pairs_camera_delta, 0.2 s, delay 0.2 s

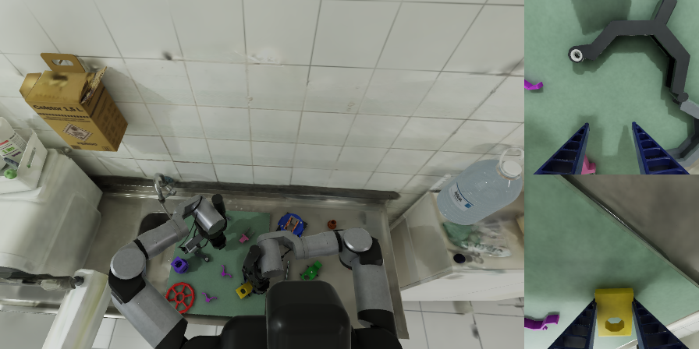R -47 422 1073, -20 60 77, 59 70 -39, 38. L -178 264 1130, -4 53 85, -59 -70 41, 48. Camera 1170, -1 -48 -88

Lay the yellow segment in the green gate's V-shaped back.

R: position x=+8 y=-18 z=-26 rotation rx=+0.7 ry=-0.1 rz=+0.0 grip=-38 | L: grip=+1
